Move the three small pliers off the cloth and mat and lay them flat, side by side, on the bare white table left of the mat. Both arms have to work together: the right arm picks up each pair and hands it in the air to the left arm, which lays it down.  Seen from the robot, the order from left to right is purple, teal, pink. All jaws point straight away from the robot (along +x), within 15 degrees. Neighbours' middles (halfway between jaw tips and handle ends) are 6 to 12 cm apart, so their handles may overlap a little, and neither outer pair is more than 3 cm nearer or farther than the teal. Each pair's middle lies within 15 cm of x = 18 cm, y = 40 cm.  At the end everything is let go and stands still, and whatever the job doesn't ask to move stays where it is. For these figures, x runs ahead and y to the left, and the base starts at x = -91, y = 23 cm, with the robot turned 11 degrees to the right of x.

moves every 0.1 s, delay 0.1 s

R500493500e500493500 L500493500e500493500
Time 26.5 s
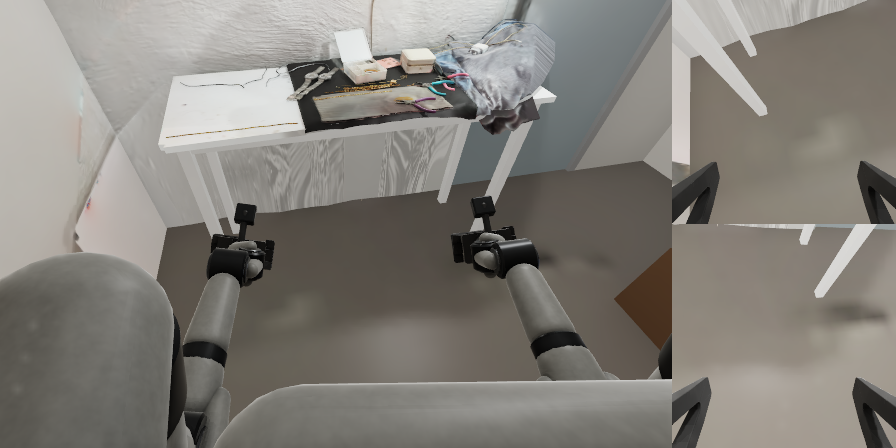C546 R588654386514566574598480499089e575601269 L447656384487567573598519500089e457602267

R502488499e500486500 L499484502e500486501
R502482499e500480500 L499478502e500480501
R500480499e500479500 L500476501e500478500
R500479499e500478500 L500476501e500478500
R501479500e500478500 L499477501e500478500
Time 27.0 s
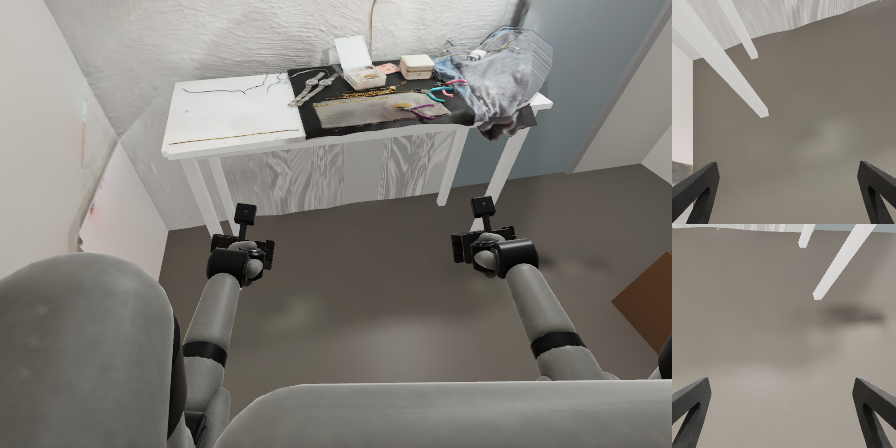C546 R585655384514566574598480499089e572602267 L444657382488567574598519499089e454603266

R501479500e500478500 L499477501e500478500
R501479499e500478500 L499476501e500478500
R501479499e500478500 L499476501e500478500
R501479499e500478500 L499477501e500478501
R501479499e500478500 L499477501e500478501
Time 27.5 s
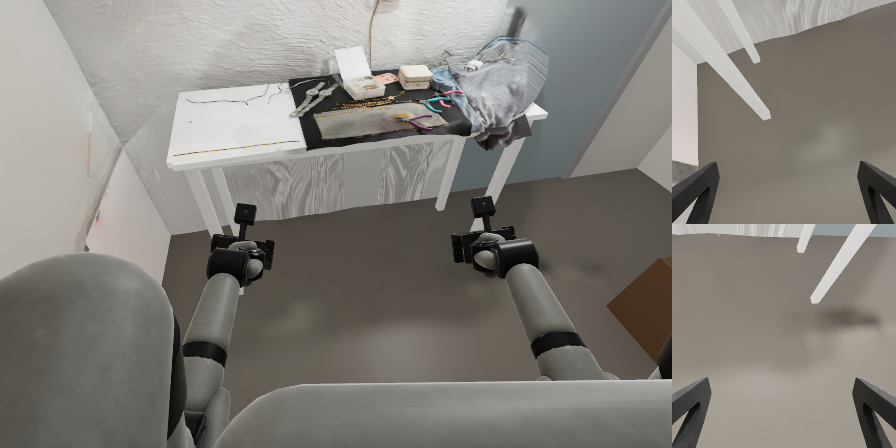C546 R585653385514566574598480499089e573600269 L444655383487567574598519500089e455601267

R501480499e500478500 L499476501e500478501
R501480499e500478500 L499476502e500478501
R501479500e500478500 L499476502e500478501
R501479500e500478500 L500476501e500478500
R501479499e500478500 L500477501e500478500
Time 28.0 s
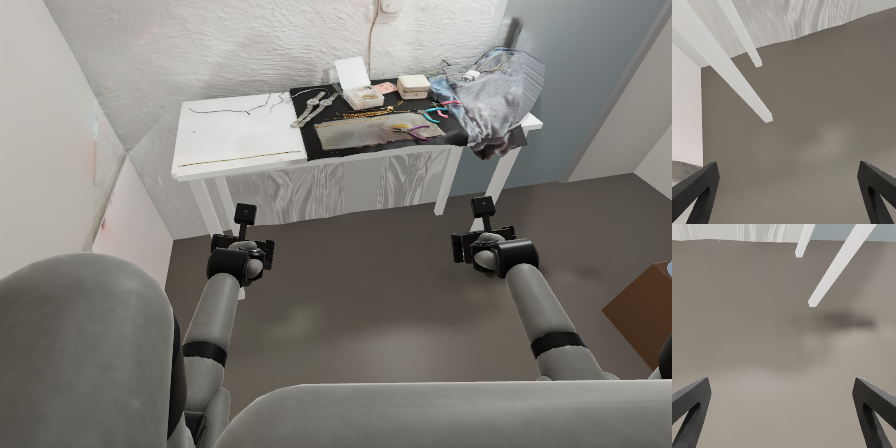C546 R586652386513566574598480500089e574599269 L445654383487567573598519500089e456600267

R501479499e500478500 L499477501e500478500
R501479499e500478500 L499476501e500478500
R501479500e500478500 L499476501e500478500
R501479500e500478500 L499477501e500478500
R501479500e500478500 L499477501e500478501
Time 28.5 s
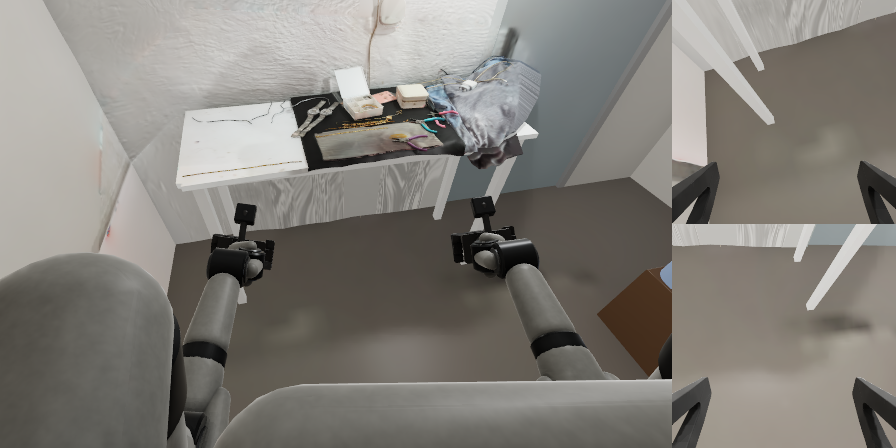C546 R584654387513566574598480500089e573601270 L443656383486567573598519501089e455602267

R501479499e500478500 L499476501e500478501
R501479499e500478500 L499476502e500478501
R501480499e500478500 L499476502e500478501
R501480499e500478500 L499476501e500478500
R501479500e500478500 L500477501e500478500
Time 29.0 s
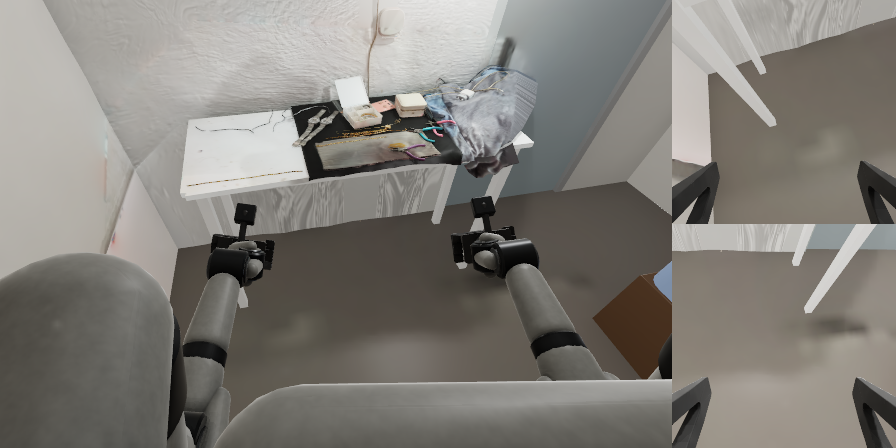C546 R585655385514566574598480499089e572603268 L443657382487567574598519500089e454603266

R501478500e500478500 L500477501e500478500
R501478500e500479500 L499476501e500478500
R501479499e500478500 L499476501e500478500
R501480499e500478500 L499477501e500478501
R501479499e500478500 L499476502e500478501
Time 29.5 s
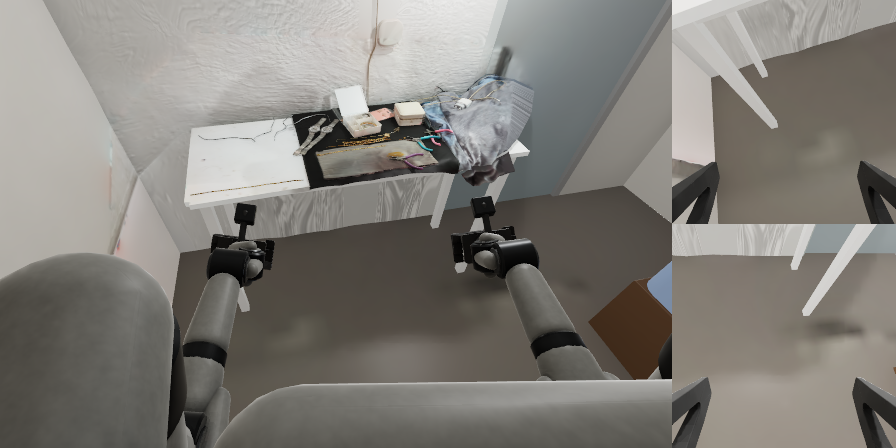C546 R585653385514566574598480499089e572600268 L444655382487567573598519500089e454601266

R501479500e500478500 L499476502e500478501
R501483499e500482500 L499480501e500482500
R501490499e500489500 L500487501e500489500
R501496499e500494500 L499494501e501494500
Re499496501 Le501496501
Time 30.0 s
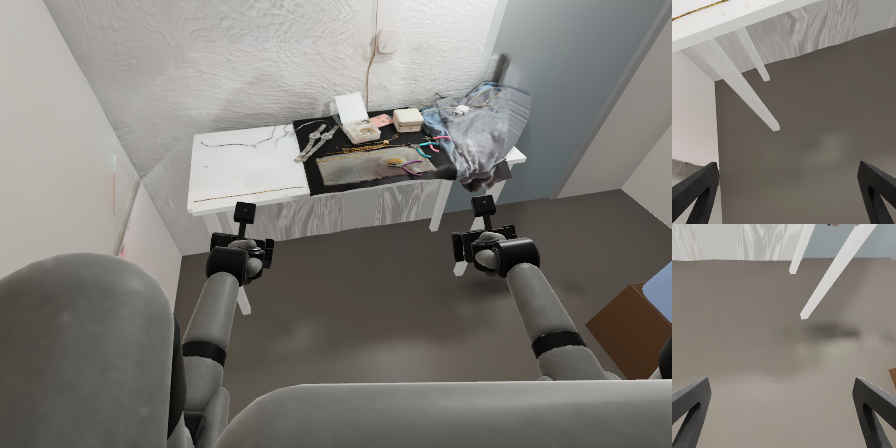C548 R587661383513566574598480500089e575609266 L445663380487566574598520500089e456610263

Re499496501 Le501496501
Re499496501 Le501496501
hold
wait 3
R497496490492493498460 L510492489503505508495
R494493479484486496460 L521485478506510516495
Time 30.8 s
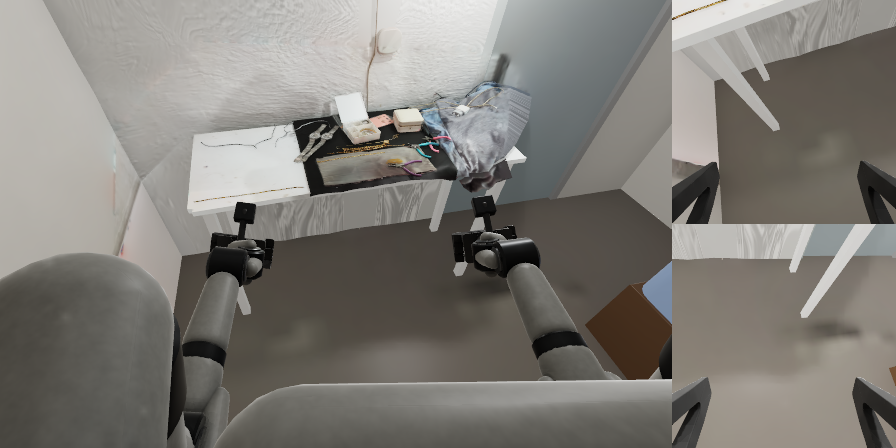C548 R587661382513568572598480502082e577608266 L446662380486565574598521499088e456610262

R493490477482482495463 L526484472508512519500
R496488480482482495483 L522488470507511520500e496506462
R496488480482482496500 L521485471507511520500e497505464
R497488479482482496500 L528482473508512518500
R497488473481482496500 L528482472508513519500
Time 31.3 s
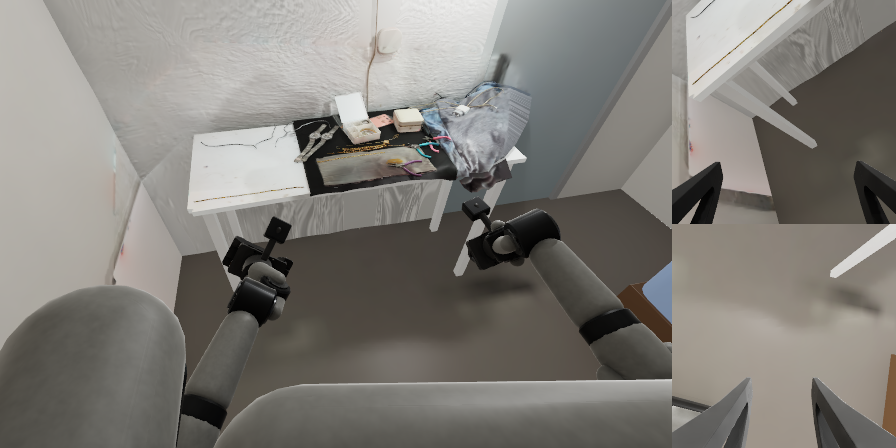C548 R583658370500588548590479537037e593598267 L459653367483550585584553486084e452612246

R497487468481483496500 L524483471508513520500
R497484463481484496500 L525481472508513520500e495497471
R496483459481484496500 L526480471508513519500e500498470
R496483457481484495500 L530483468507512517500
R496482456481484495500 L532483468507513518500
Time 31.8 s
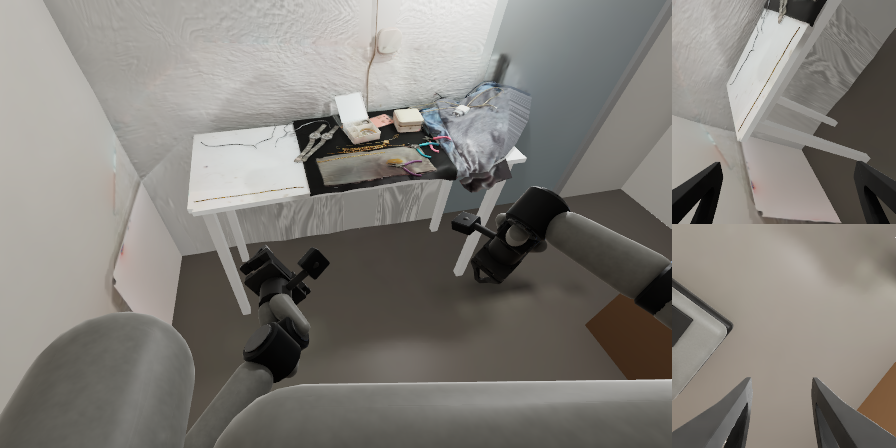C548 R579653349497599513573493568037e607579273 L472644353487532594556581480084e447610233

R499486477490491497500 L527482470508513520500
R504490499499498498500 L525480470508513520500e490490480
R503496504 L514488481504507511500e499496482
L506499492500502502500
L502501500
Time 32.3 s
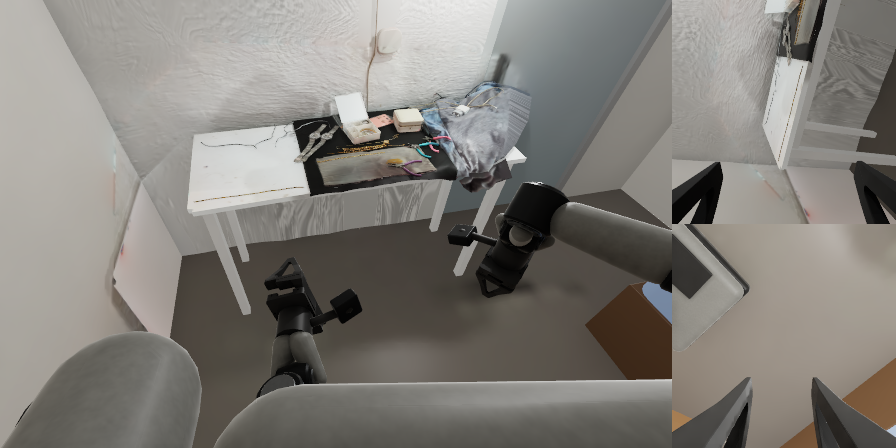C548 R578650340500600500565500576037e610568275 L483637340497520598528594481084e442606225

L501499501
L501499501
L502498501
L502498501
hold
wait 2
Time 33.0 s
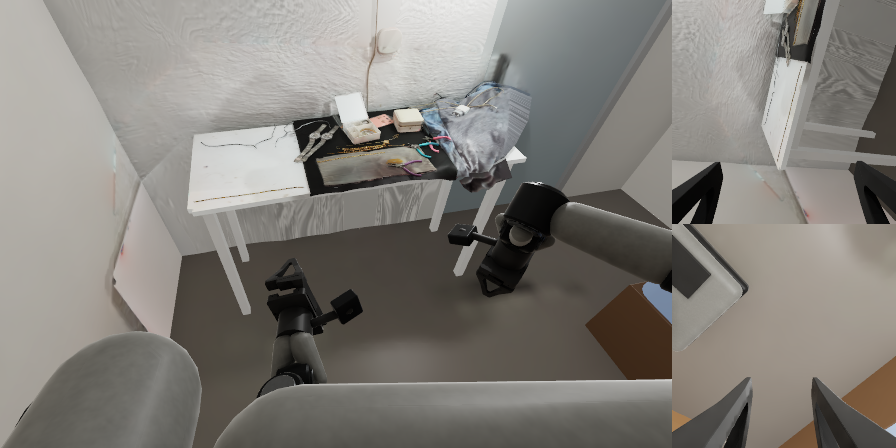C548 R578650341500600500565500576037e610568275 L483637340497521598528594481084e442606226

hold
B505499500
B510498501
B515498502
B518497502
B519497502
B519496501
B519496502
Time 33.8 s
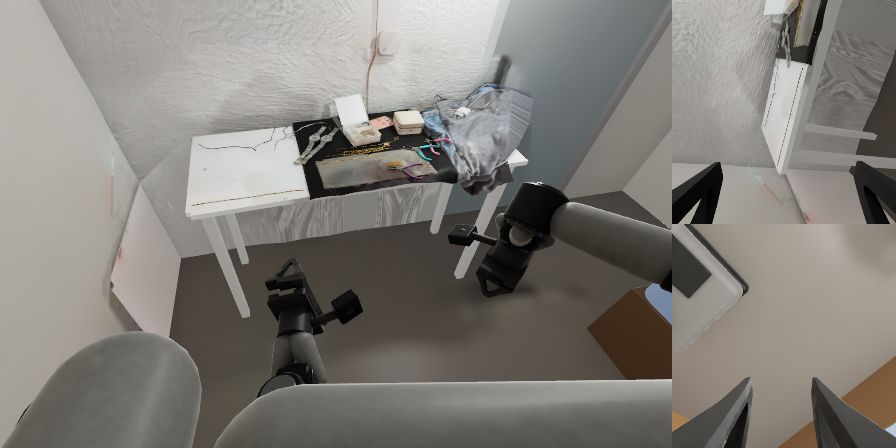C545 R578645345500600500565500576037e610563279 L484632344497521598528594481084e442601229

B519496502
B519496502
B519496502
B519496502
B519496502
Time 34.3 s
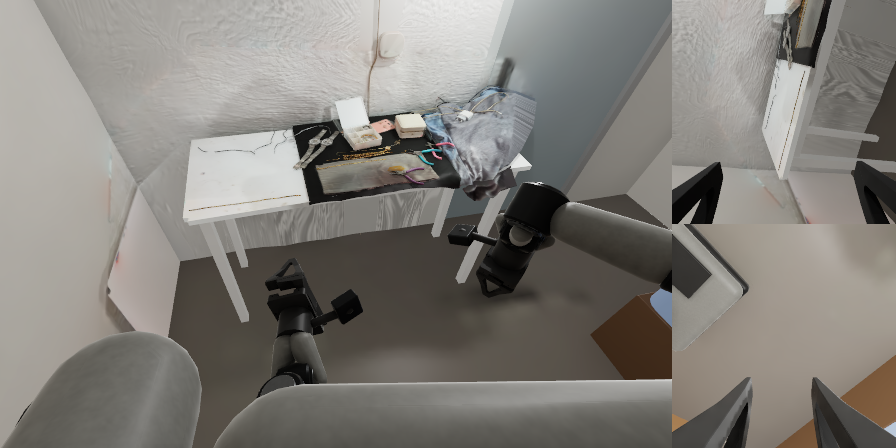C546 R577642346500600500564500577037e609561280 L482630344497521598528594481084e441599230

B519496502
B519496502
B519496502
B519497502
B519497502
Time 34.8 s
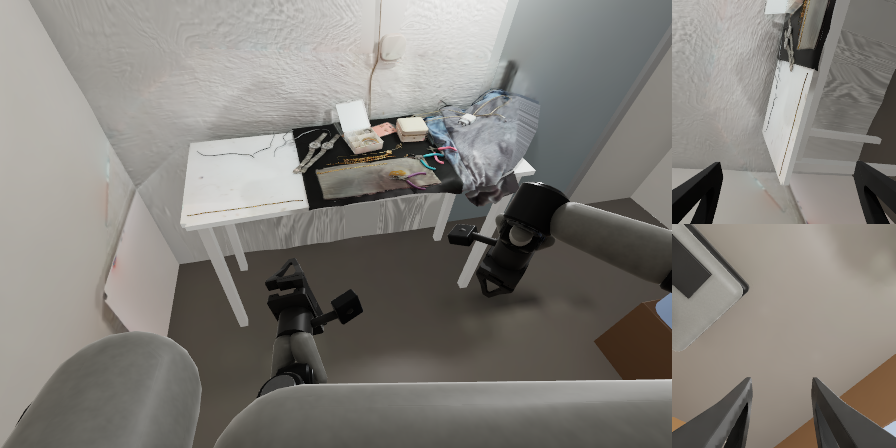C545 R577643345500600500565500576037e608561279 L482630345498521598528594481084e439599231

B519497502
B519496502
B519496502
B519496502
B518496502
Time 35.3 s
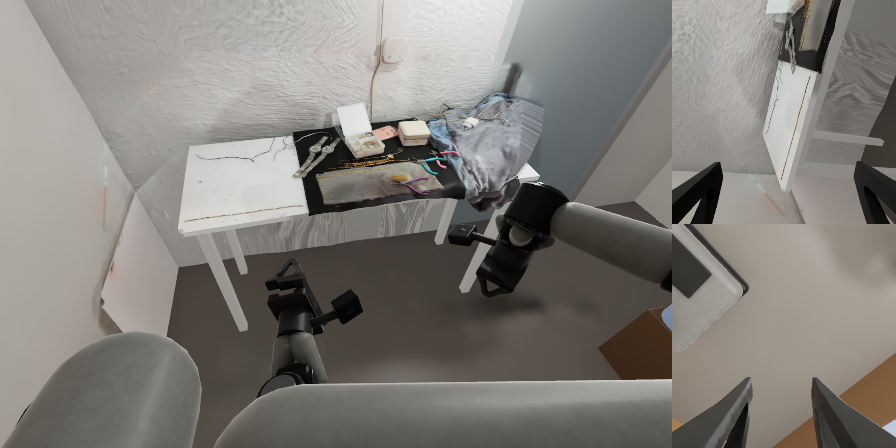C545 R577644344500600500564500576037e609563278 L482631343497521598528594481084e441601228

B519496502
B519496502
B519496502
B519496502
B519496502
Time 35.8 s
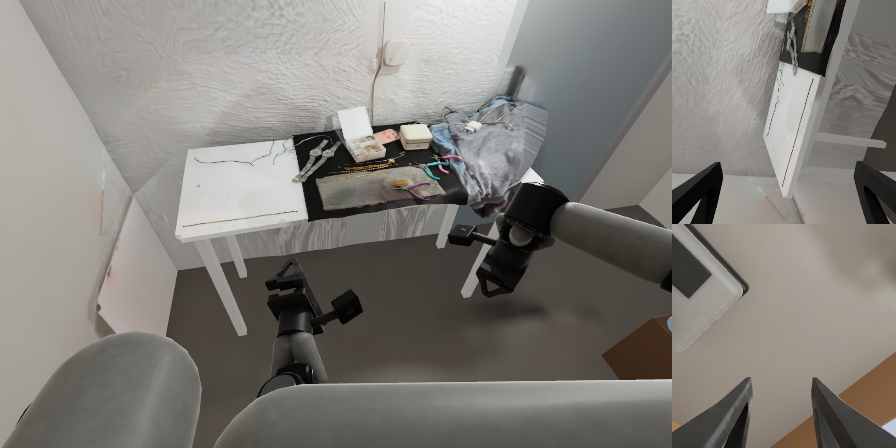C546 R572642345500600500565500576037e603560279 L477629345498521598528594481084e435598231

B519496502
B519496502
B519496502
B519496502
B519497502
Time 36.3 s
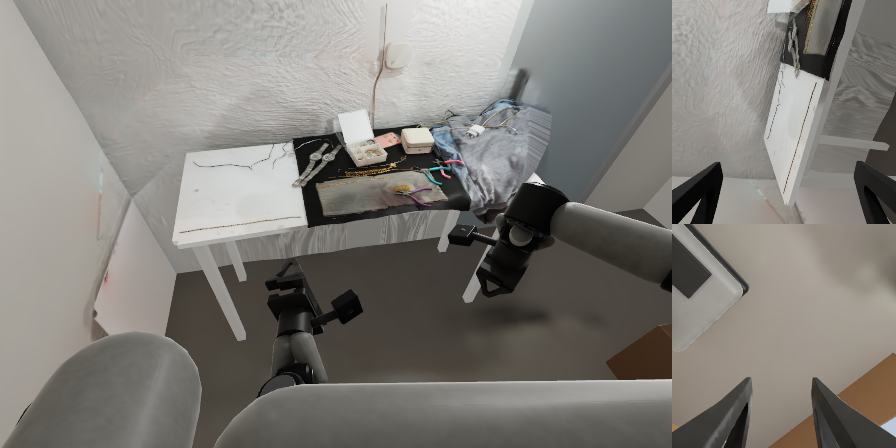C545 R576643345500600500565500576037e608562279 L481630344497521598528594481084e440599229

B519497502
B519497502
B519496502
B519496502
B519496502
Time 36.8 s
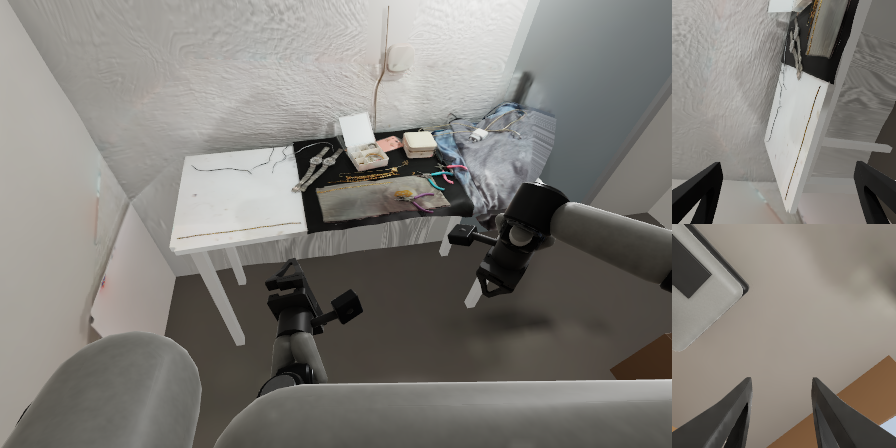C546 R576643343500600500564500576037e608561278 L482630342497521598528594481084e440599227

B519496502
B519496502
B519496502
B519496502
B519496502
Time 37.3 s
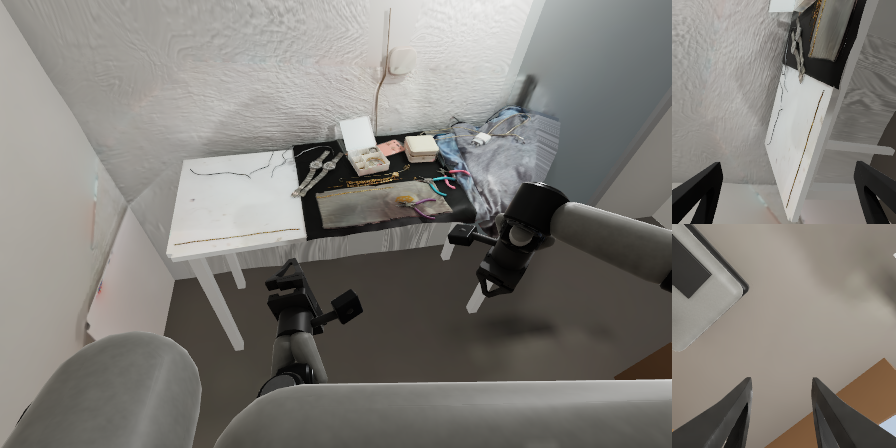C546 R578643339500600500564500577037e610561274 L484630338497521598528594481084e442599223

B519496502
B519496502
B519496502
B519496502
B519496502
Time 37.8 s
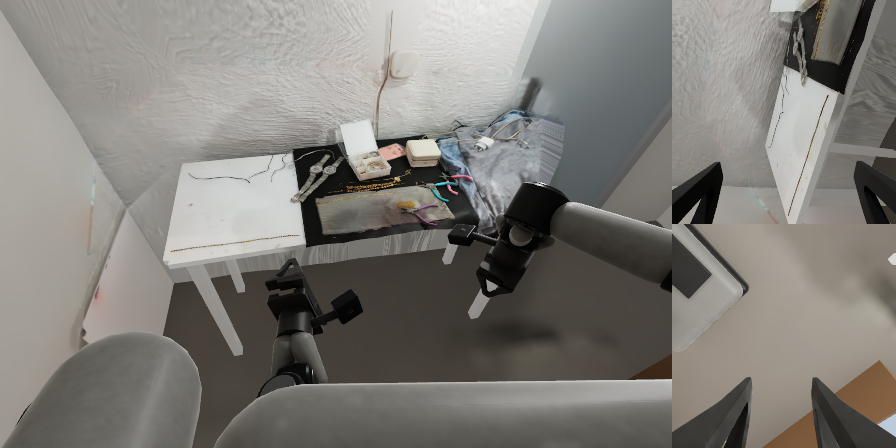C546 R578644343500600500564500577037e610562277 L483631341497521598528594481084e443600226

B519496502
B519496502
B519496503
B518497503
B519497502
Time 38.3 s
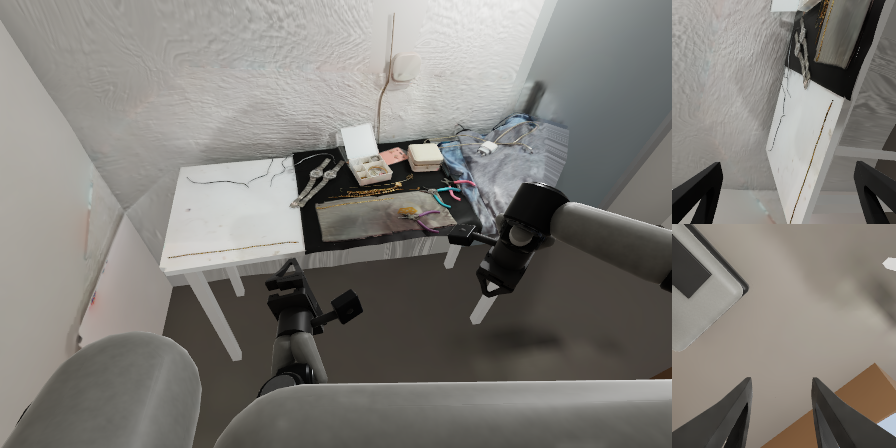C546 R578647340500600500565500576037e609565275 L483634340498521598528594481084e440603226

B519496502
B519496502
B519496502
B519496502
B519496502
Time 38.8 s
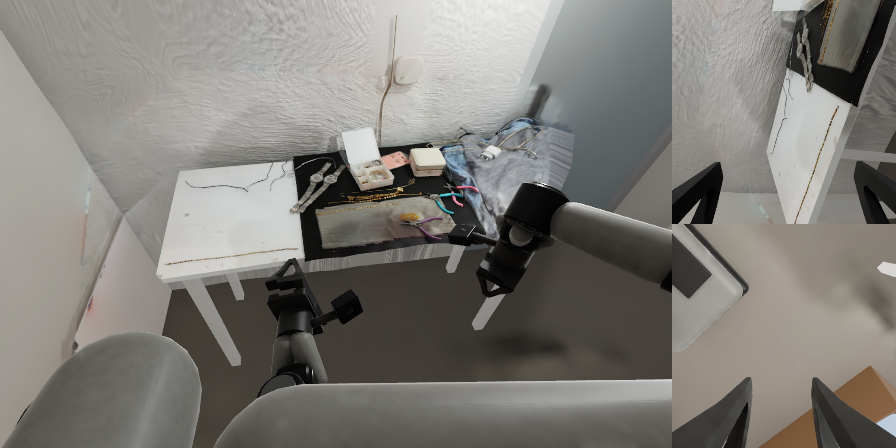C545 R576640349500600500564500577037e608559284 L482628347497521598528594481084e441597233

B519496502
B519496502
B519496502
B519496502
B519496502
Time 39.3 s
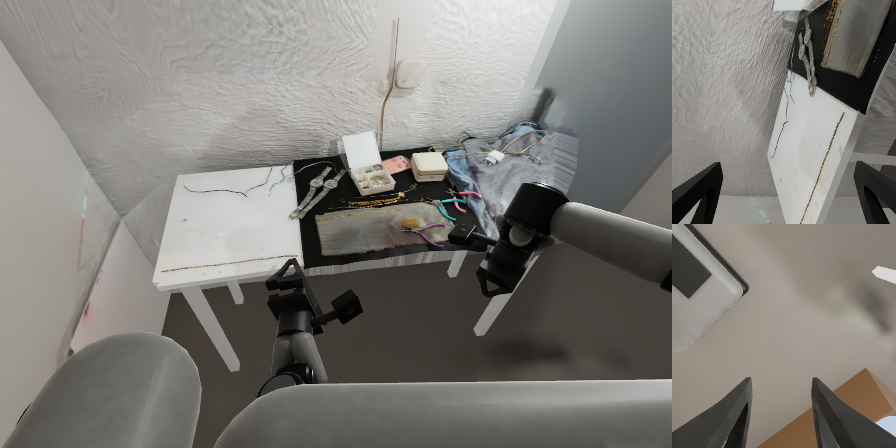C547 R578646345500600500565500576037e609564279 L483633344497521598528594481084e441602230

B519496502
B519496502
B519496502
B519496502
B519496502
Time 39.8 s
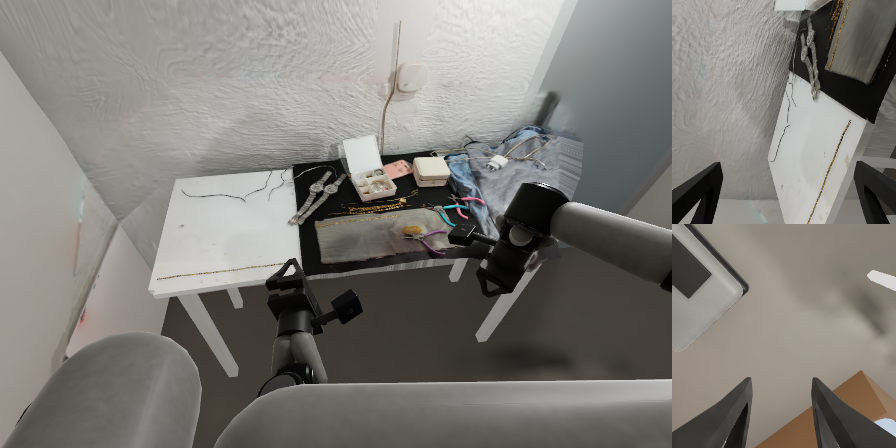C545 R580642345500600500564500576037e612561279 L485630344497521598528594481084e444599229

B518496502
B518497502
B519497502
B519497502
B519496502
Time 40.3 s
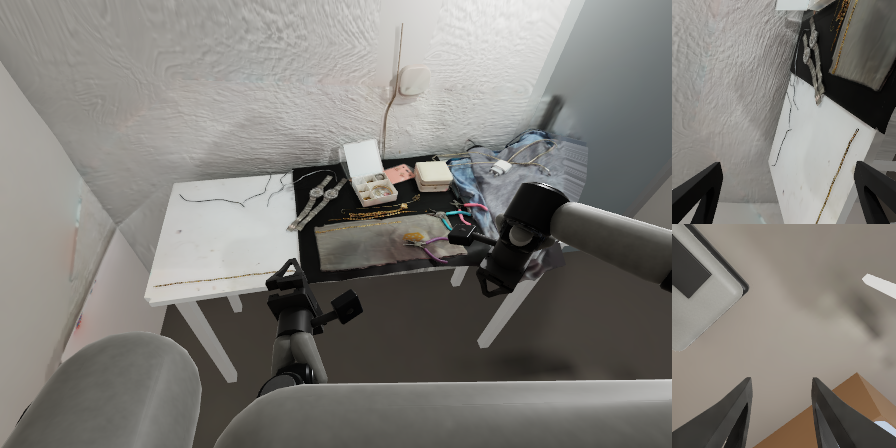C546 R577643344500600500564500577037e608561279 L482630343497521598528594481084e441599228

B519496502
B519496502
B519496502
B519496502
B519496502
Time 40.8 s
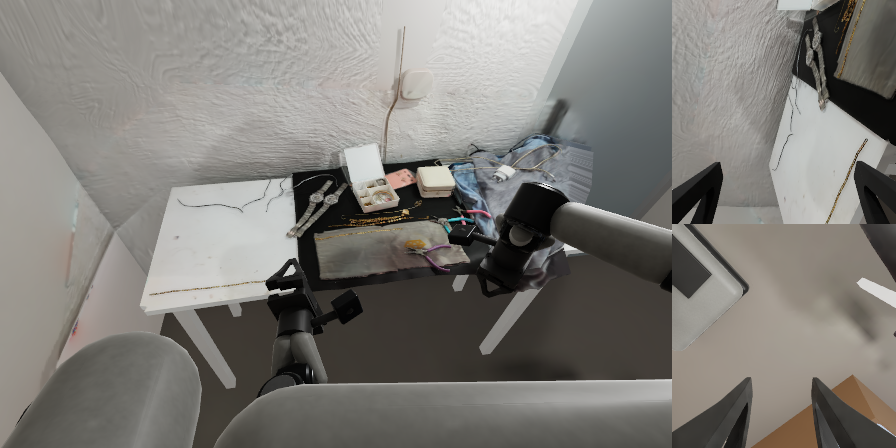C546 R579645343500600500565500576037e610563277 L484632342498521598528594481084e441601228

B519496502
B519496502
B519496502
B519496502
B519496502
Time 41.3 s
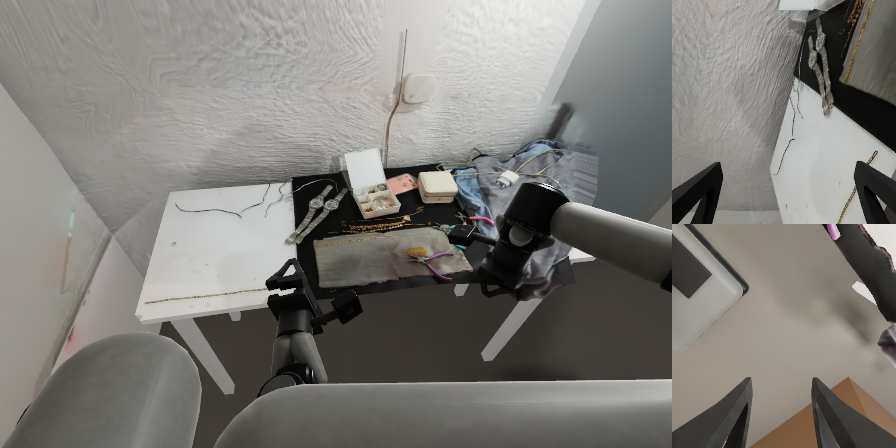C545 R578642347500600500563500577037e611560282 L483629344496521598529594481084e444598229

B519496502
B519496502
B519496502
B519496502
B519496502
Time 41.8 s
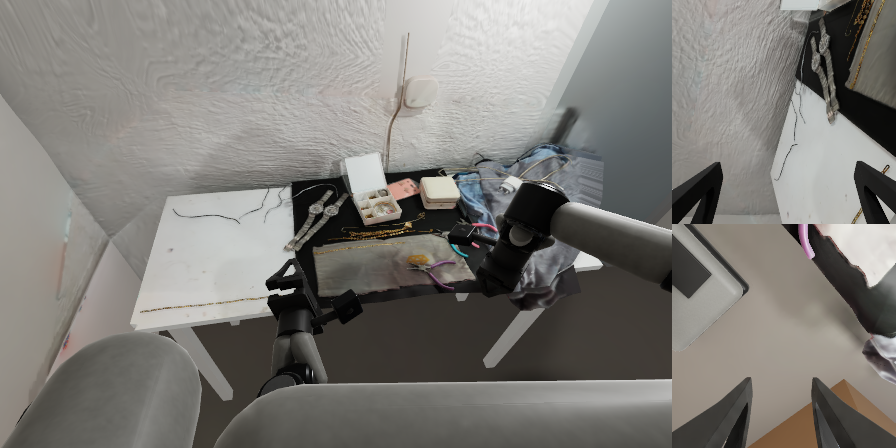C546 R577643343500600500565500576037e609562277 L482631342497521598528594481084e441600227

B519496502
B519496502
B519496502
B519496502
B518496502
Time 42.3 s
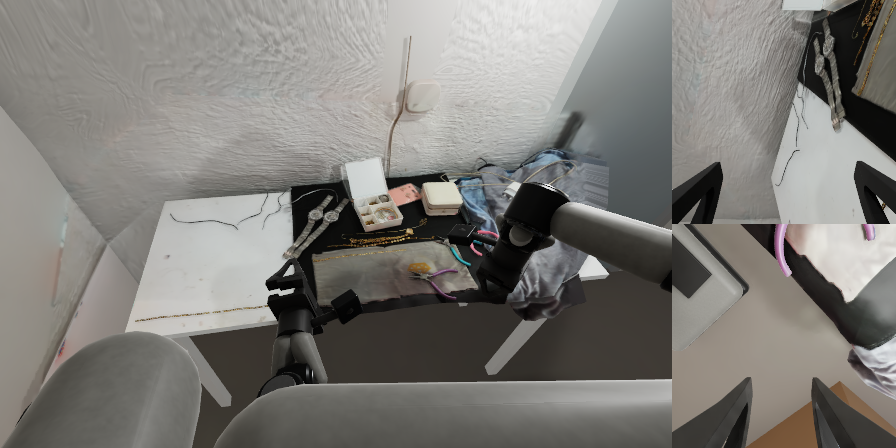C546 R576644345500600500564500577037e609562280 L482631343496521598528594481084e441600228

B518496502
B518496502
B519496502
B519496502
B519496502
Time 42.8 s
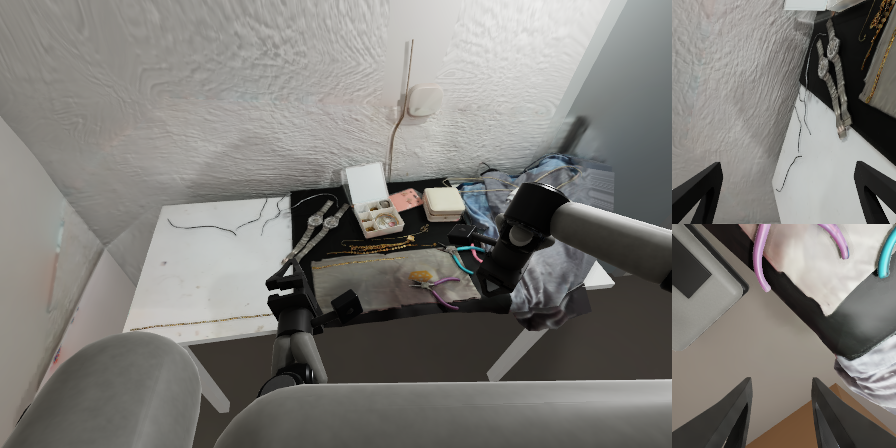C546 R577640346500600500564500577037e609559281 L482627345497521598528594481084e441596230

B519496502
B519496502
B519497502
B519497502
B519496502
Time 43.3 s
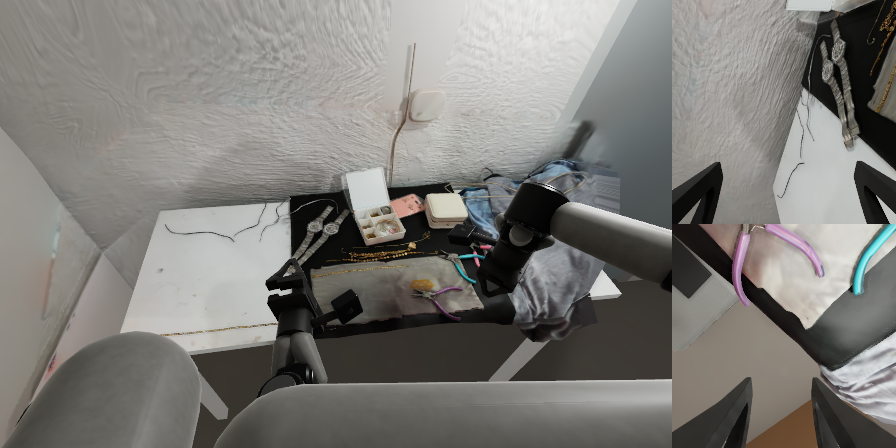C546 R576645346500600500565500576037e608564280 L481632345498521598528594481084e440602231

B519496502
B519496502
B519496502
B519496502
B519496502
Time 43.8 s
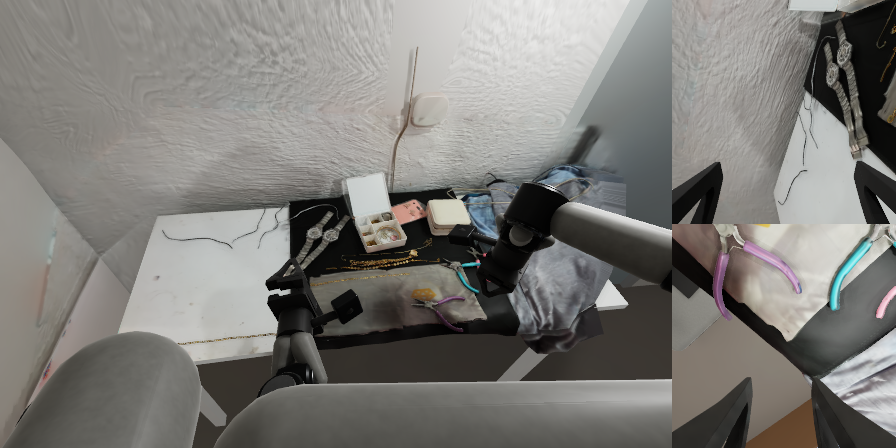C546 R576643340500600500565500576037e607562274 L481631339498521598528594481084e439600225

B519496502
B519496502
B519496503
B519496502
B519496502
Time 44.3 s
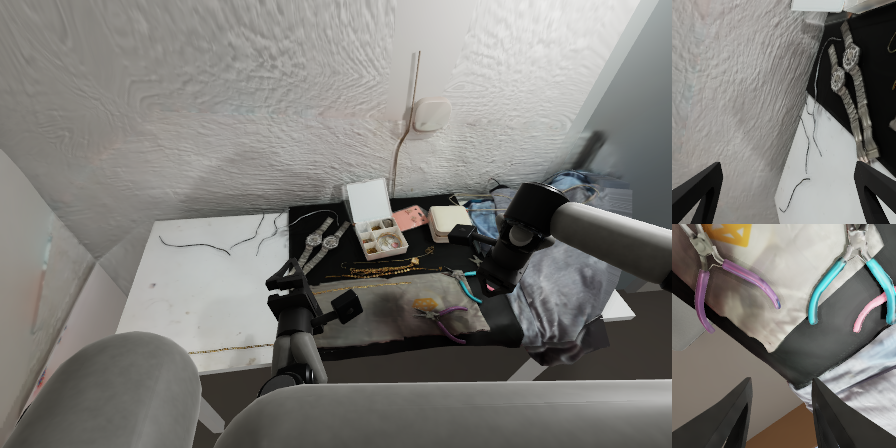C546 R578644344500600500563500578037e611562279 L483631341496521598529594481084e444600226

B519496502
B519496502
B519496502
B519496502
B519496502
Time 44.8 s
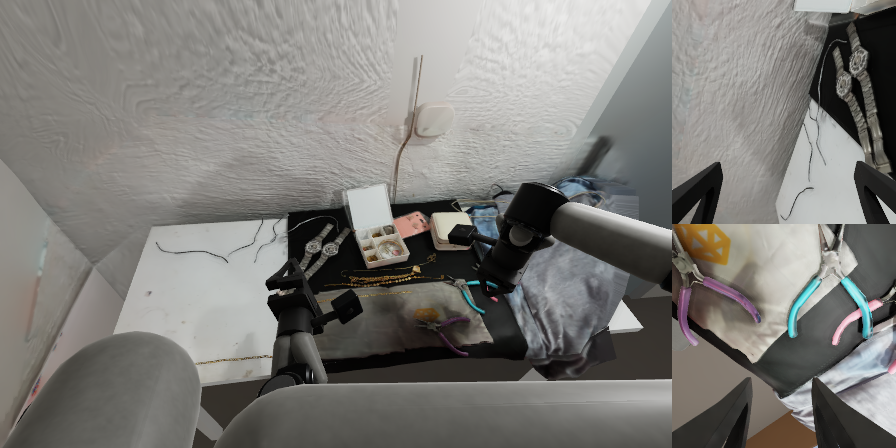C546 R576643343500600500565500576037e607561278 L481630343497521598528594481084e439599228

B519496502
B519496502
B519496502
B519496502
B519496502
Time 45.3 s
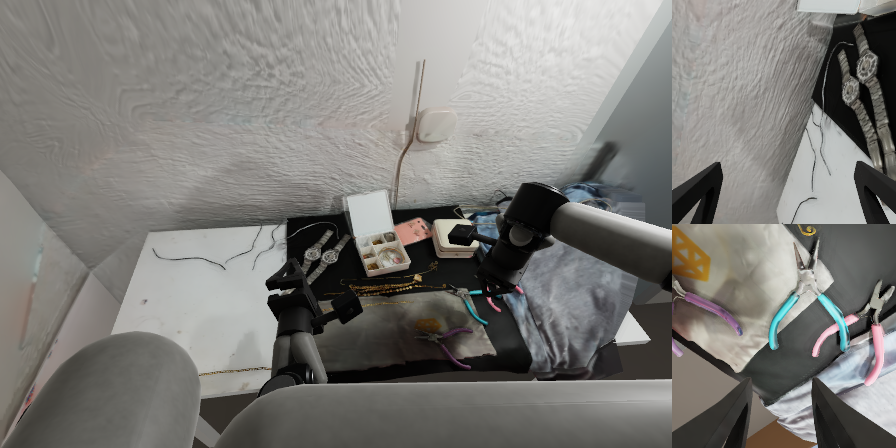C546 R575645340500600500564500577037e607564274 L480633338497521598528594481084e439602223

B519496502
B518496502
B518496502
B518496502
B519497502
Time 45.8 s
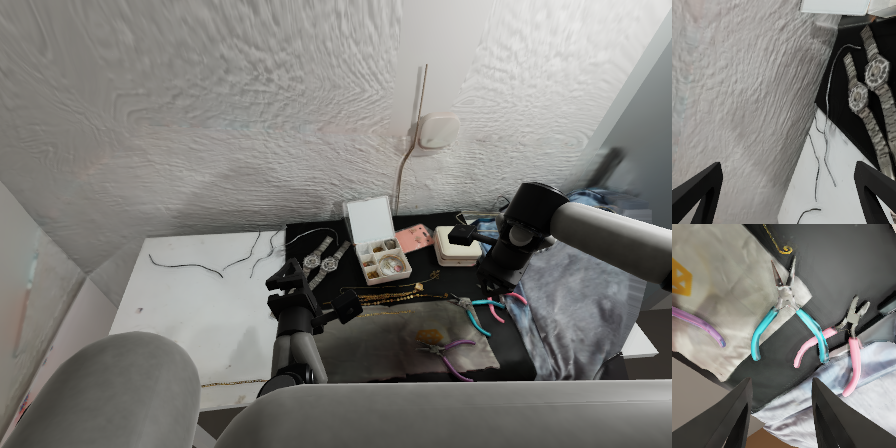C546 R576645345500600500563500578037e608564280 L481632343495521598529594482084e441601227

B519497502
B519496503
B519496502
B514497502
B509498501
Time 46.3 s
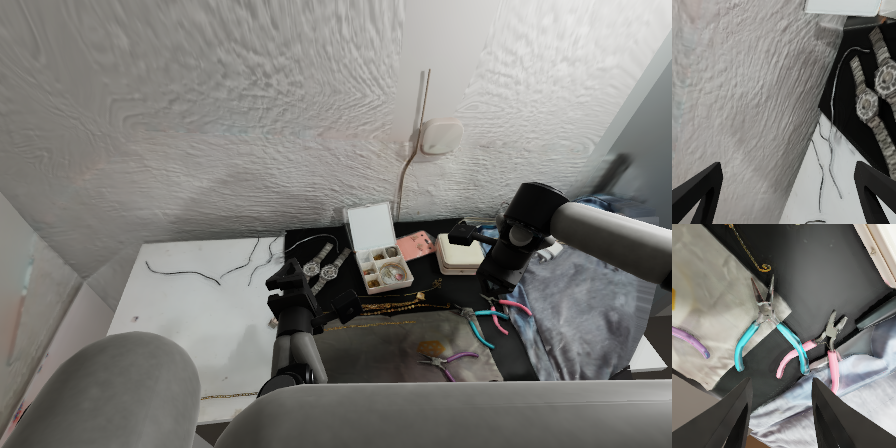C546 R574643346500600500564500576037e606561280 L479630345497521598528594481084e438599230

hold
hold
hold
hold
R499512494499498499500
R498522490498497498500
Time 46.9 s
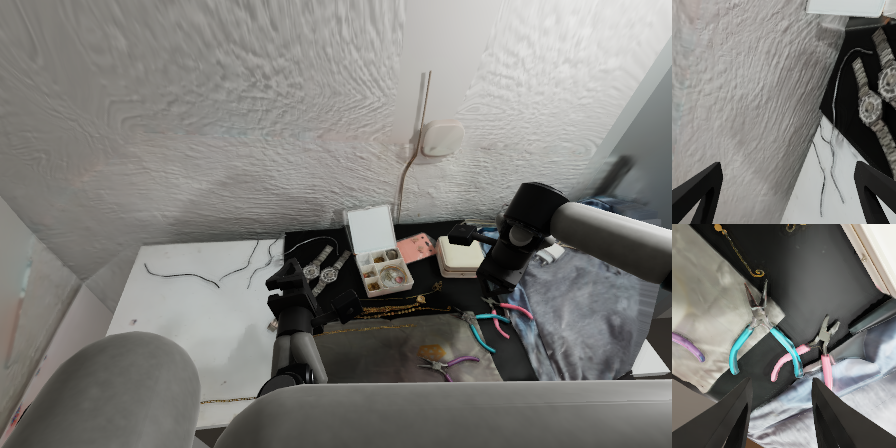C546 R583640342501600500565499576037e614559276 L488627341498521598528594481084e446597226

R496526488498497498500
R497517492
R498512497500499499500
R499512498500499498500
R498512496
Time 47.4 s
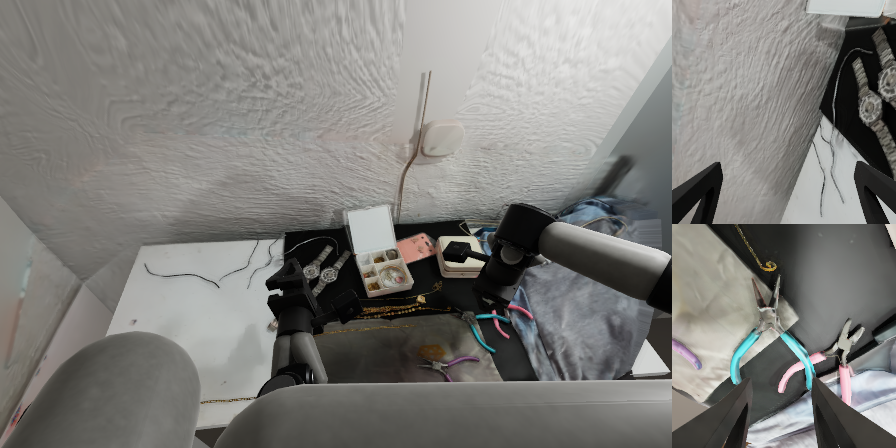C546 R582649338503600498563500578037e612562275 L488627341498521598528594481084e446597226

R497511495499498499500
R499509497e497498503
R498508497
R499504501
R499505501500499499500
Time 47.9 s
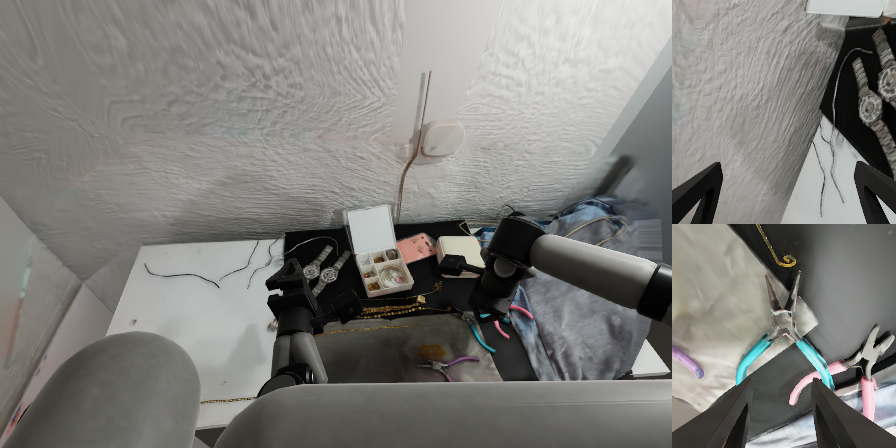C546 R581654335505600496561501579037e611564276 L488627341498521598528594481084e446597226

R499506499
R498504499
R498501501
hold
hold
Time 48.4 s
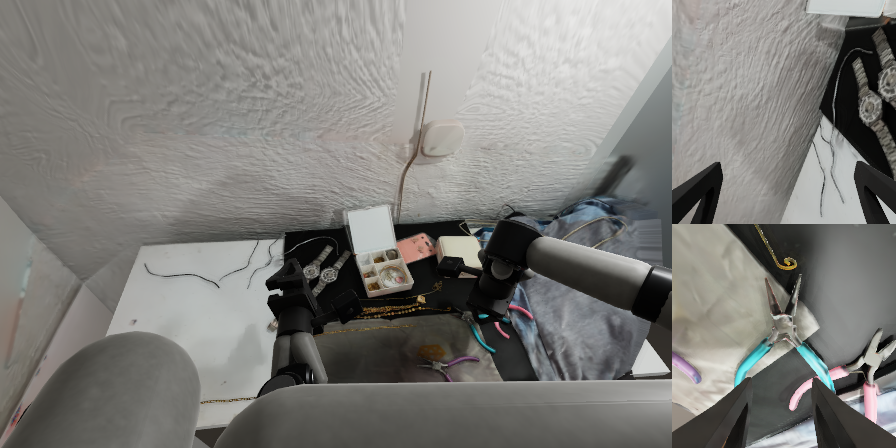C546 R581655335505600495561500579037e610565276 L488627341498521598528594481084e446597226

hold
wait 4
R499501501
R497504502
R496505502501499500500
R496503502
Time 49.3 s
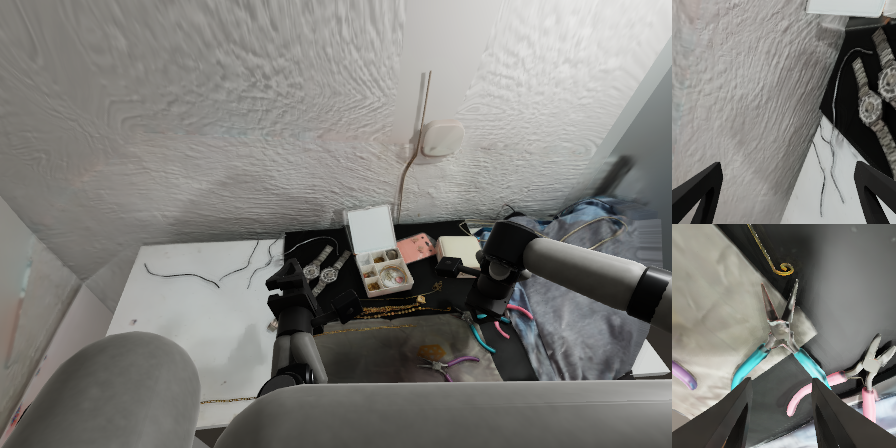C546 R581657336506600496561500580037e609565277 L488627341498521598528594481084e446597226

R497504501
R497506501
R496506501
R496504500
R496505500
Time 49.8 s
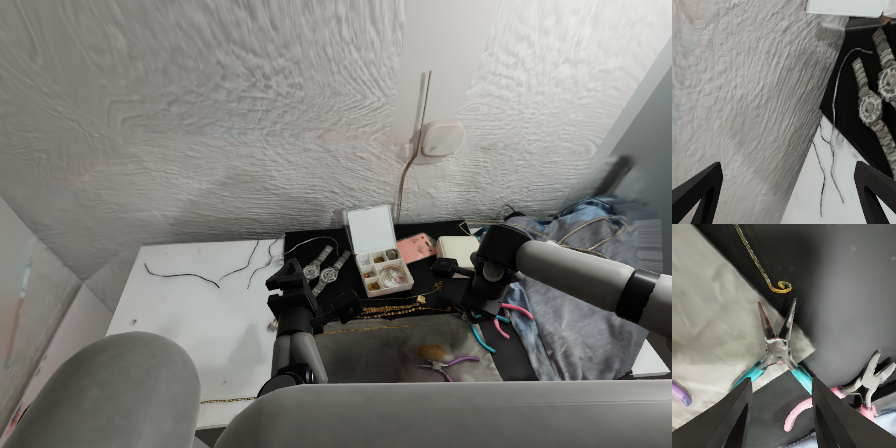C546 R579659337506600497560499580037e608567278 L488627341498521598528594481084e446597226

R497506501
R497507501e496499504
R497504500e498497504
R497502500
R498502505
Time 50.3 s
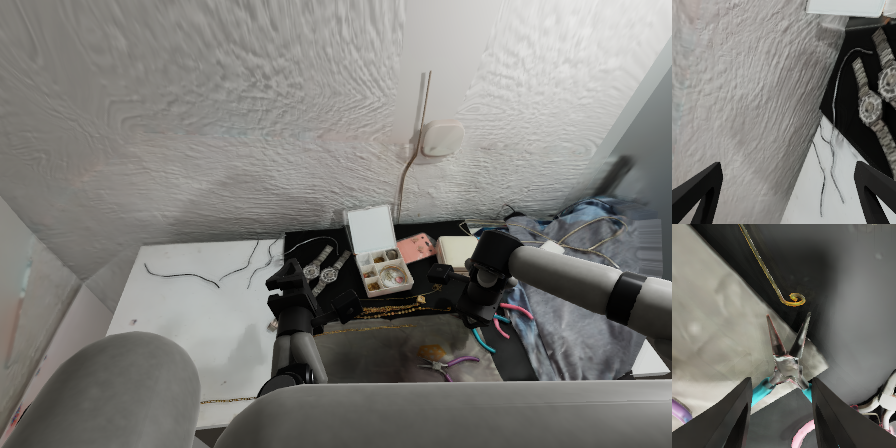C546 R578663336506600496560500580037e606568279 L488627341498521598528594481084e446597226

R498504503
R499505501
R499505501
R500504501
R500504500
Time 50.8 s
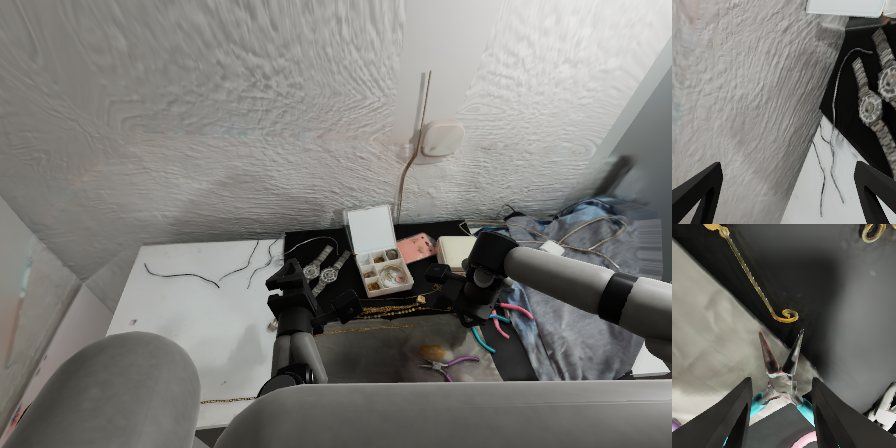C546 R578665338506600497560499580037e604569279 L488627341498521598528594481084e446597226

R499504500
R499505500
R500500500
hold
hold
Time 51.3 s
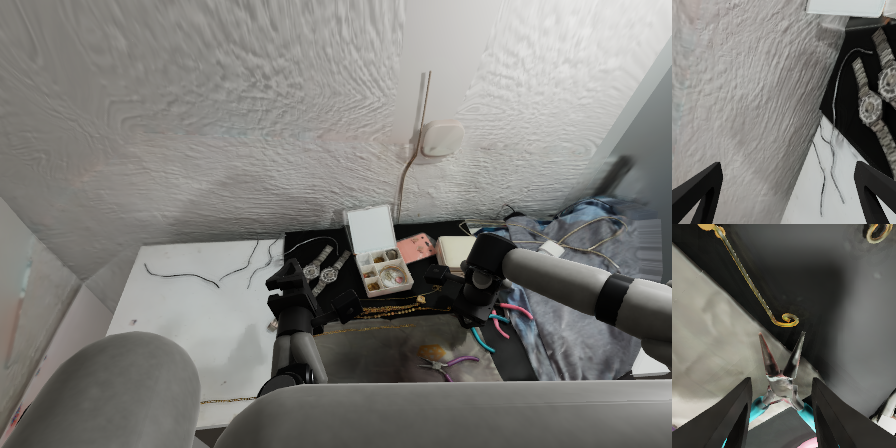C546 R578666338506600497560499580037e604570280 L488627341498521598528594481084e446597226

R500498499
R500497499
R500497499
R501497498
R501496498
R501496498
R501498498
R501498499
R501498499
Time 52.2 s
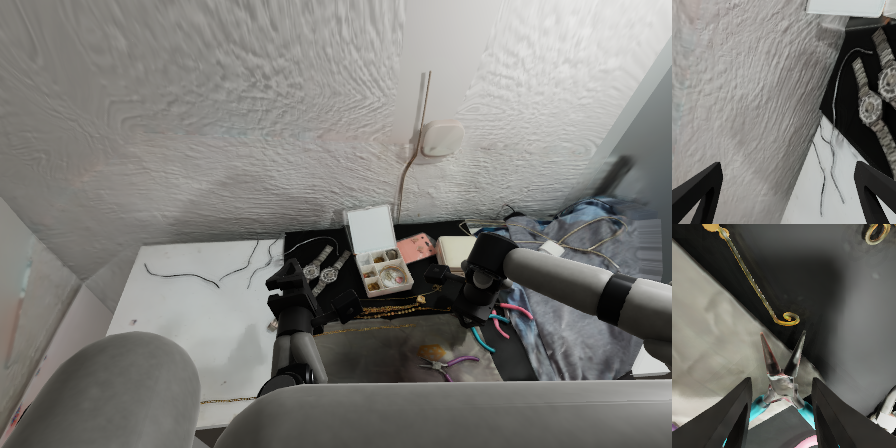C546 R577665338506600497559499580037e604570279 L488627341498521598528594481084e446597226

R501498499
R501497499
R501497499
R501497499500500500463
R500498500500500500463
R501499500500500499477
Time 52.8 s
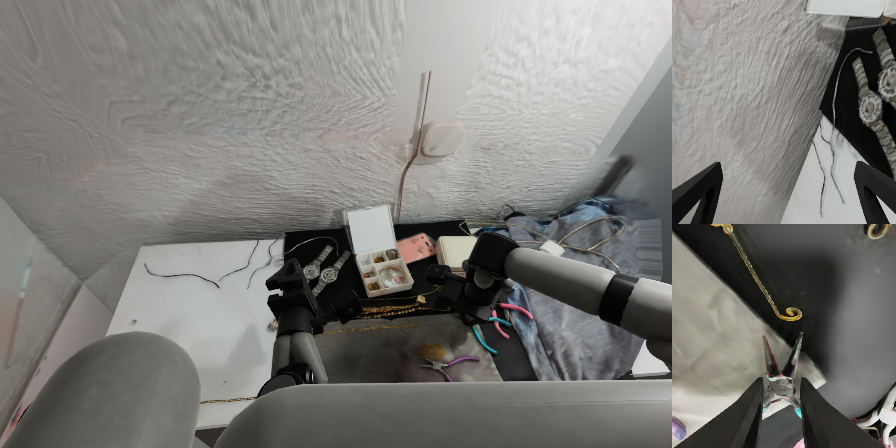C546 R577665337506600497560499580019e605569279 L488627341498521598528594481084e446597226

R501499500500500500484
R500499501500500500484
R500499500500500500484
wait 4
R499490501
R499481501
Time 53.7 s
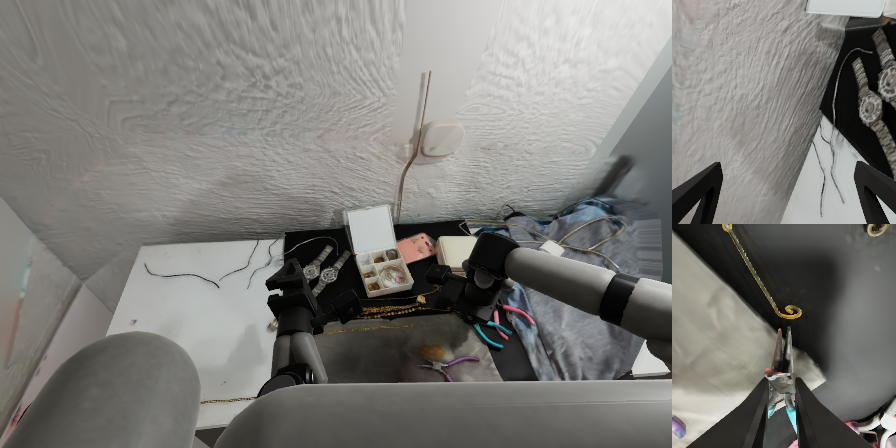C546 R578664337506600496560499580016e605569279 L488627341498521598528594481084e446597226

R492473504499503504490
R487469507499505508490
R476467510498509513490
R471465513497511516490
R462468514497512519490
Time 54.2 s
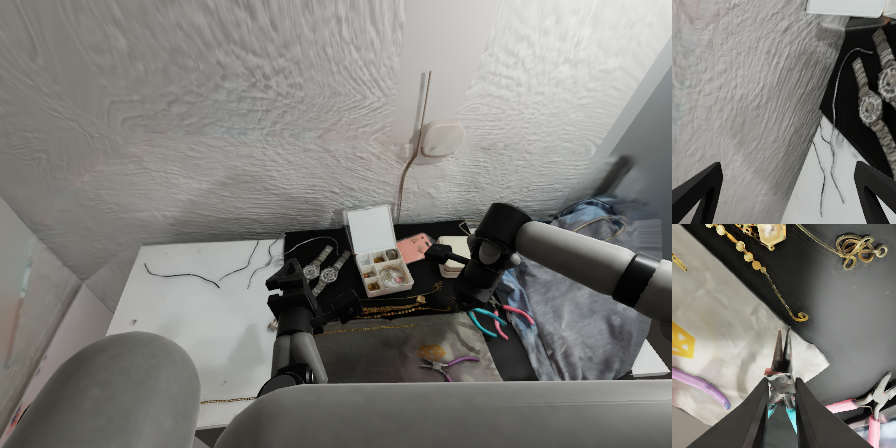C546 R571651340492600494567509574016e607566279 L488627341498521598528594481084e446597226

R455471513497512522490
R451475511496511524490e490514504
R452478510496512523490e487516503
R456480515498514521490
R459483514498514521490
